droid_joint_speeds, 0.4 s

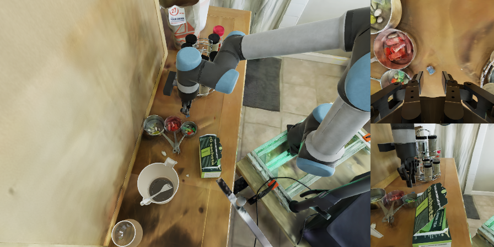R joints -200 -80 114 -123 -90 -11, 515 -48 60, 0 1 -100, -16 -99 -1, 31. Camera 483 448 891, 4 -45 -89, -100 -8 0

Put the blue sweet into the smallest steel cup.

[0.01, 0.01, 0.03, -0.04, 0.00, -0.60, 0.69]
